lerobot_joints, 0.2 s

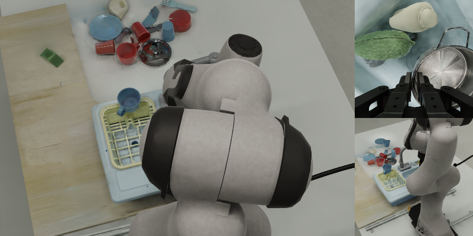R joints -12 -13 -16 -163 8 147 52, 313 -135 118, 0 15 -99, -76 64 10, 8. Camera -243 109 1294, 45 -12 -88, -26 -96 0
{"j1.pos": -11.7, "j2.pos": -12.6, "j3.pos": -15.5, "j4.pos": -163.5, "j5.pos": 7.8, "j6.pos": 147.0, "j7.pos": 51.8, "grip.pos": 9}

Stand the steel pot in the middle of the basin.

{"j1.pos": -11.7, "j2.pos": -12.1, "j3.pos": -15.1, "j4.pos": -163.3, "j5.pos": 7.5, "j6.pos": 147.2, "j7.pos": 52.3, "grip.pos": 0}
